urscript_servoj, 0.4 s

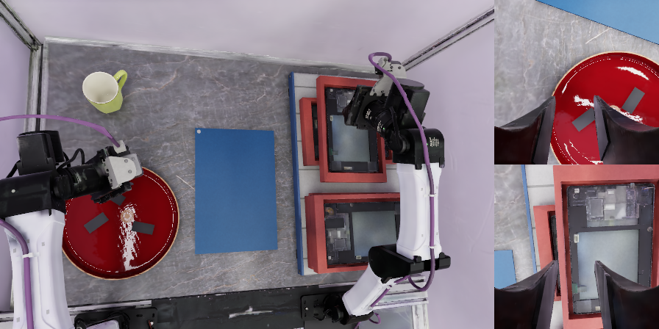R joints 4 130 141 -61 8 3, 547 -280 214, 65 -7 -76, -4 -100 6, 39. L joints 12 103 92 -69 48 77, 376 276 175, 26 -71 -65, -94 -35 1, 40. Camera 307 171 900, 13 -23 -96, -1 -97 23
servoj([0.0701, 2.2648, 2.4560, -1.0681, 0.1389, 0.0503]) # right
rq_move(136) # right
servoj([0.2055, 1.8007, 1.6101, -1.2115, 0.8458, 1.3360]) # left
rq_move(132) # left

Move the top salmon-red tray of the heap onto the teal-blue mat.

servoj([0.0722, 2.2630, 2.4347, -1.0360, 0.1035, 0.0480]) # right
rq_move(134) # right
